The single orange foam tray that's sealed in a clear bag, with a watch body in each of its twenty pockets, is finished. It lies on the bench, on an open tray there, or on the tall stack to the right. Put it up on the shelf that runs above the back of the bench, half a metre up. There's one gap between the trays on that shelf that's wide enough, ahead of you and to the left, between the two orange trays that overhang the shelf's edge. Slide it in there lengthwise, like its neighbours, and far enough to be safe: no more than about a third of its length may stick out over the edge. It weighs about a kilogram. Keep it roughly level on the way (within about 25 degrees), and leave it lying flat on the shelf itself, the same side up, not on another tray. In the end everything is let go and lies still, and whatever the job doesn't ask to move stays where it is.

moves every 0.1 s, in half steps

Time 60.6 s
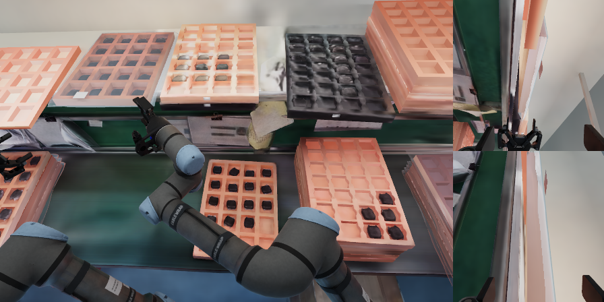C550 R417654428435500576500400500087 L335656394571492570486401503088

R550442442
R537452457
R526466470
R515482483
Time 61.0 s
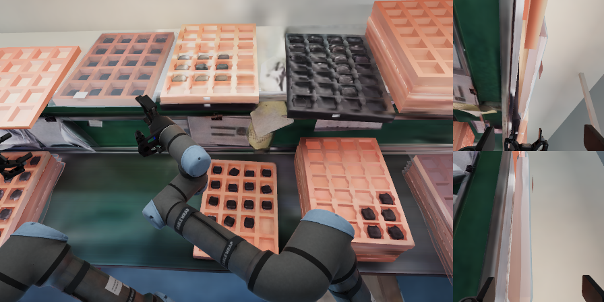C550 R422648423435500576500400500087 L335656394571492570486401503088

R507492491
R504498496
hold
hold
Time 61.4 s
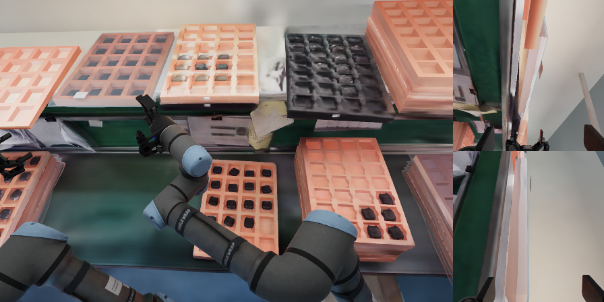C550 R423647422435500576500400500087 L335656394571492570486401503088

hold
hold
hold
hold
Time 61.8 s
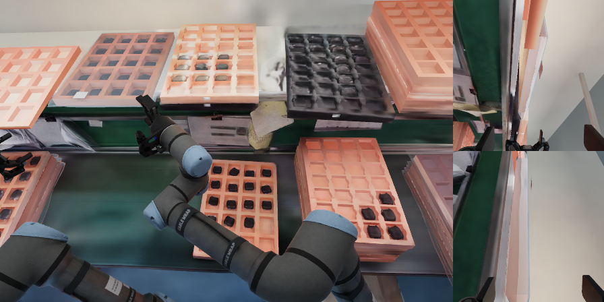C550 R423648422435500576500400500087 L335656394571492570486401503088

hold
hold
hold
hold
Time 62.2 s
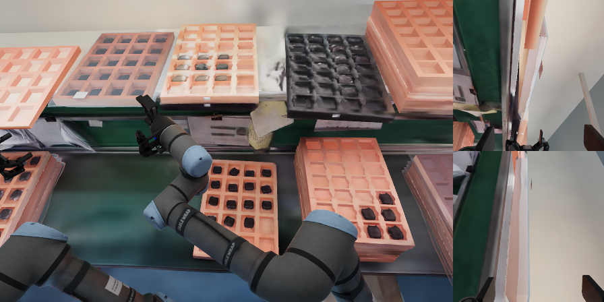C550 R423648422435500576500400500087 L335656394571492570486401503088

hold
hold
hold
hold
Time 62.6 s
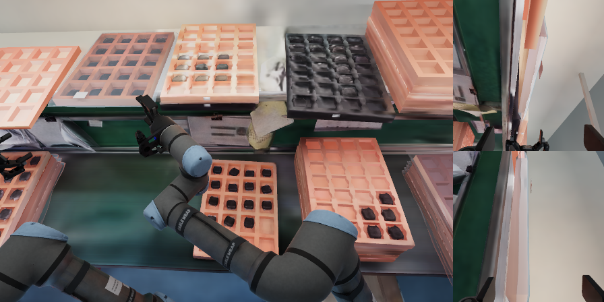C550 R423647422435500576500400500087 L335656394571492570486401503088

done
